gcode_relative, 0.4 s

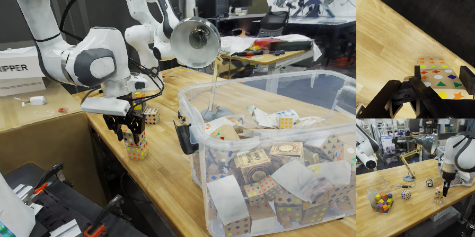R 385 15 99, 0 1 -100, -24 97 1, 57. Camera -10 -472 490, 72 51 -48, 54 -84 -7

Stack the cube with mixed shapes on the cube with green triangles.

G91 G1 X0.8 Y0.8 Z-1.3 A0.0 B0.1 C-0.5 S17.1
